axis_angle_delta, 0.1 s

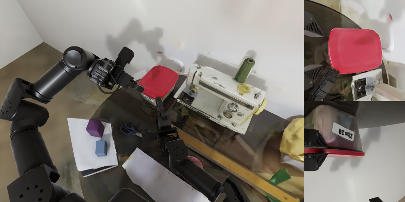R 576 216 115, 75 66 -2, 3 1 100, 11. L 524 307 239, 49 -10 -86, -19 -98 0, 60. Camera 123 -20 899, 46 28 -84, 50 -86 -1

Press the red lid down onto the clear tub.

right position: -0.1 0.1 -0.2; rotation: -0.07 0.66 0.75 0.7; gripper: 3.6
left position: -0.1 0.1 0.2; rotation: 0.79 -0.46 -0.41 0.3; gripper: 6.1
